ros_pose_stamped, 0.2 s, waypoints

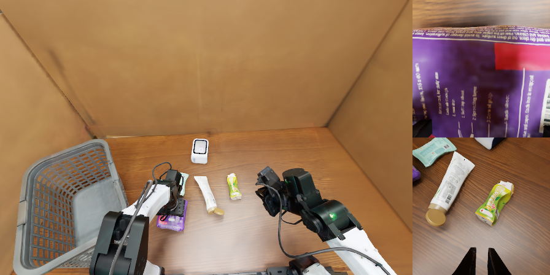R 232 -134 245, 57 40 -72, 58 -82 0, 11. L 256 209 47, 5 7 -100, -10 -99 -8, 67. Camera -40 59 851, 67 -2 -74, -5 -100 -2
right_pose: {position: {x: 0.2317, y: -0.1340, z: 0.2448}, orientation: {x: -0.883, y: -0.282, z: -0.358, w: 0.112}}
right_gripper: {position: 0.0109}
left_pose: {position: {x: 0.2555, y: 0.2091, z: 0.0467}, orientation: {x: -0.998, y: 0.050, z: -0.022, w: 0.038}}
left_gripper: {position: 0.0666}

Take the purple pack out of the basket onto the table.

right_pose: {position: {x: 0.2319, y: -0.1338, z: 0.2447}, orientation: {x: -0.883, y: -0.282, z: -0.358, w: 0.112}}
right_gripper: {position: 0.0102}
left_pose: {position: {x: 0.2547, y: 0.2054, z: 0.0458}, orientation: {x: -0.997, y: 0.061, z: -0.021, w: 0.033}}
left_gripper: {position: 0.0615}
